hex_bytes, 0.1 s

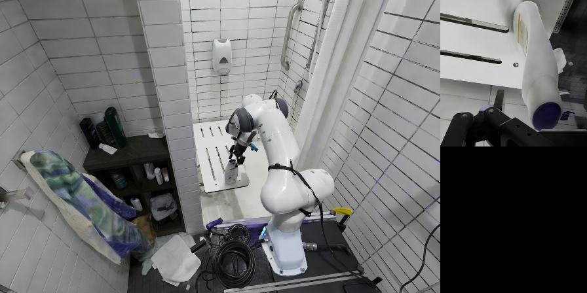R 87 1025 1011, -36 91 -18, 43 -1 -90, 88. Camera 906, 0 65 76, 100 0 0

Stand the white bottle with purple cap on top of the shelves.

7FB7FE82180080080001C
